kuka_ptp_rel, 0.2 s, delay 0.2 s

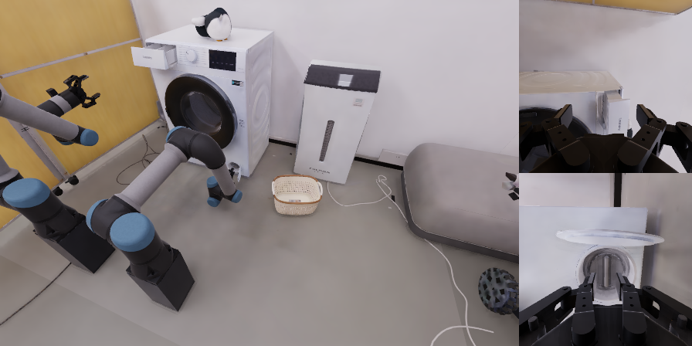R joints -190 -13 88 -75 79 -90, 778 -206 88, 100 1 1, 1 0 -100, 28. L joints -178 -81 135 -242 -97 -91, 519 375 710, 99 -8 14, -14 1 99, 85. Camera -239 -771 1142, 69 25 -68, 34 -94 0

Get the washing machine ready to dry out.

R: PTP_REL {A1 0.16, A2 0.08, A3 -0.33, A4 0.23, A5 0.24, A6 -0.04}
R: GRIP(28.1)
